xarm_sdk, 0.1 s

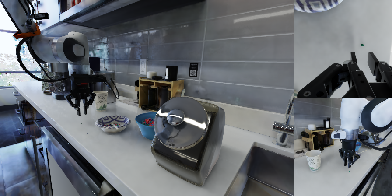R 443 139 52, -2 -3 -100, -95 32 1, 26. Camera -6 -442 280, 86 46 -22, 48 -88 3
arm.set_servo_cartesian([442.7, 138.7, 52.0, 179.2, -1.8, -108.5])
arm.set_gripper_position(248)

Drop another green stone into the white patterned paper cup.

arm.set_servo_cartesian([432.6, 133.3, 38.8, 179.9, -0.3, -108.9])
arm.set_gripper_position(256)
